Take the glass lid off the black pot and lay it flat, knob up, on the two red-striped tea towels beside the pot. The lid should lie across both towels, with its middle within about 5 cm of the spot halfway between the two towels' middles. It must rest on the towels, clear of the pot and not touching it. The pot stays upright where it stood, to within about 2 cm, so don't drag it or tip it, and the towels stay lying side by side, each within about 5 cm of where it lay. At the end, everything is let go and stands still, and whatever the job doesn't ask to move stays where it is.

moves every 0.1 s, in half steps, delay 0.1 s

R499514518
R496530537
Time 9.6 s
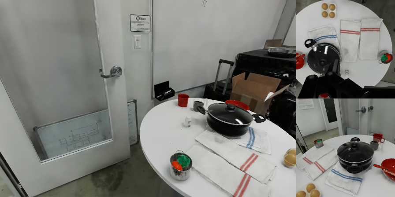C527 R634494348498600502425500434084e714433255

R494546562
R495560580
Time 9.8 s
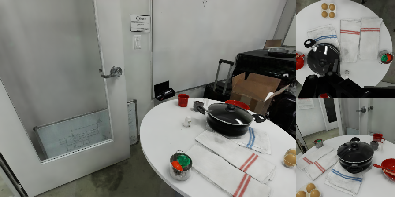C527 R633496350497600502424499435084e712432257

R497560583
R498562587
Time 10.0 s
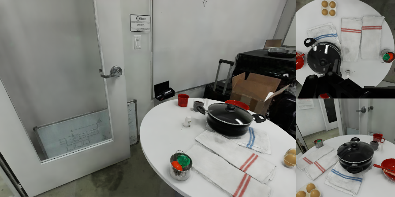C527 R632499354497600501424499435084e711431259

R496560588
R496562590500498498500
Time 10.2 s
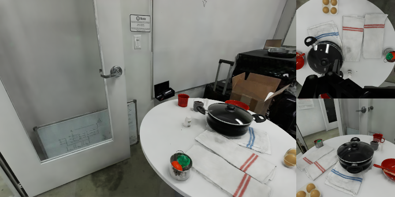C527 R632505360497600501424499435084e707428264

R499544567
R497542569
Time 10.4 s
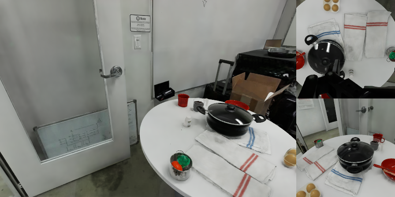C527 R632510365498600500424498435084e704427268

R494542576
R494546588
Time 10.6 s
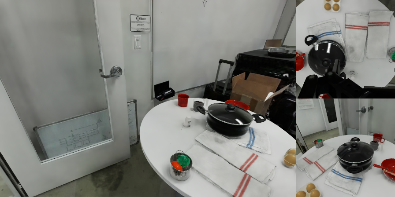C527 R631513368498600500424498435084e702426272

R495536572
R496540576
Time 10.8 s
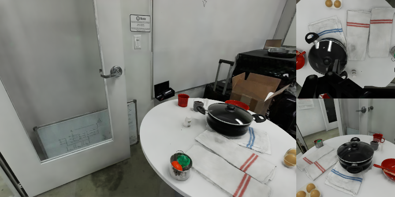C527 R631517373498600500424498435084e699425276

R495544580
R494552588
